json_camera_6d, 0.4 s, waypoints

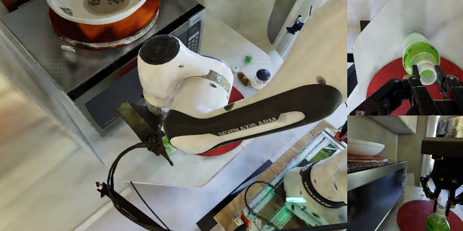R -23 40 677, 0 44 90, -64 -69 33, 27. Camera 826, 0 -45 -89
{"arm": {"position": [-0.023, 0.040, 0.677], "rotation": [-0.766, 0.576, -0.283, -0.642, -0.690, 0.334], "gripper": 0.027}}

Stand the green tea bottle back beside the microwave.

{"arm": {"position": [-0.027, 0.041, 0.681], "rotation": [-0.767, 0.573, -0.288, -0.641, -0.687, 0.342], "gripper": 0.000}}
